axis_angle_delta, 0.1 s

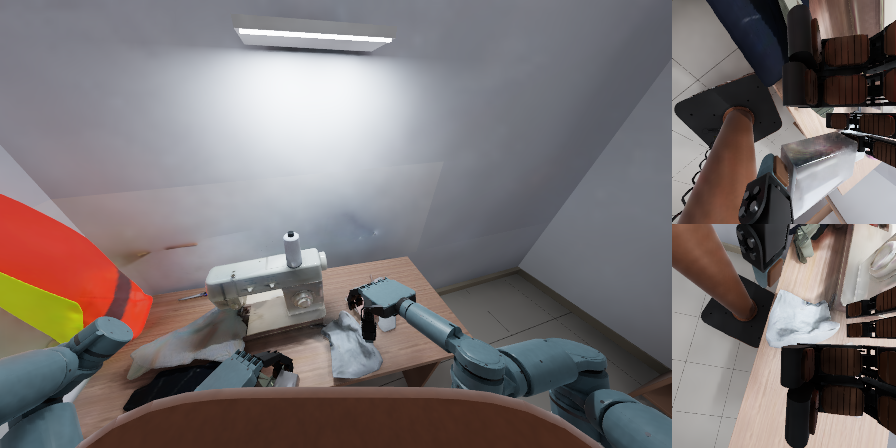R 341 -83 190, -38 5 -92, -93 -4 38, 100, tips -75 -57 119, -104 -171 114, -81 -184 110, -14 -82 61, 5 -92 52. L 205 162 109, -26 -39 -88, 96 -15 -22, 70, tips -68 68 110, -94 164 114, -59 151 113, -12 82 59, 8 92 53. Base. Camera 54 0 711, 84 0 -55, 0 -100 -1

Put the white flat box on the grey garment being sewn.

right position: 0.0 0.0 0.0; gripper: 10.0; ring: 0.0 0.0 0.0; little: 0.0 0.0 0.1
left position: 1.1 2.4 -0.2; rotation: 0.15 0.03 0.99 2.9; gripper: 6.6; thumb: 0.0 0.0 0.0; index: 0.0 0.0 0.0; middle: 0.0 0.0 0.0; ring: 0.0 0.0 0.0; little: 0.0 0.0 0.0
base: 0.0 0.0 0.0
